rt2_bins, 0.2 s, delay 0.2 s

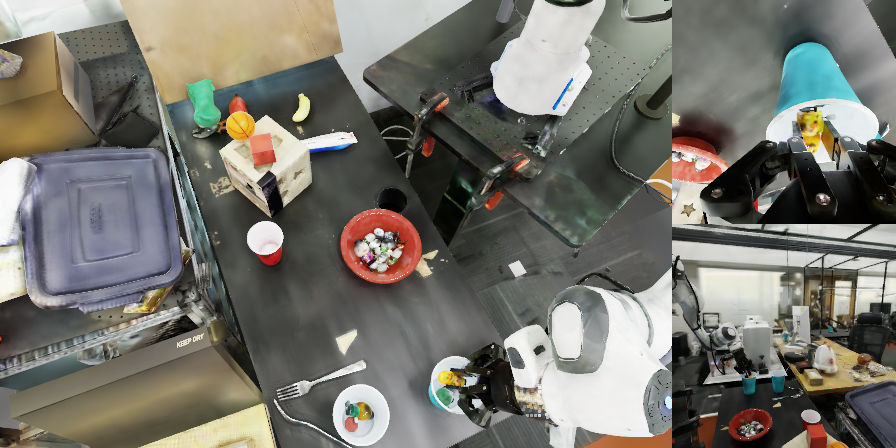R 527 297 110, 19 -45 -87, 90 43 -2, 26. Camera 766 242 945, -31 -34 -89, -74 68 0

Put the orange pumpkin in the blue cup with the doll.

0 128 128 128 128 129 129 242
